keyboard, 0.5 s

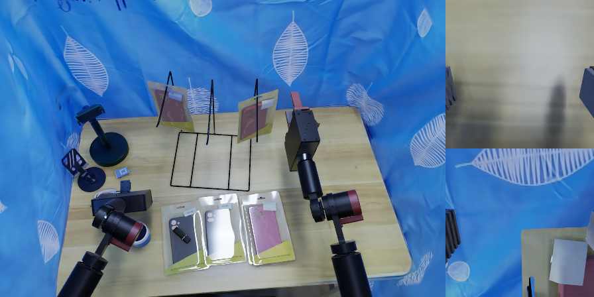R 183 711 553, -7 3 100, -1 100 -3, 70. L -275 965 407, -3 85 53, 99 -3 10, 70. Camera 1005, 0 86 51, 100 0 0

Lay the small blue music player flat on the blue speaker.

R> x1 L> a42 r28 w64 k2 q17 j1
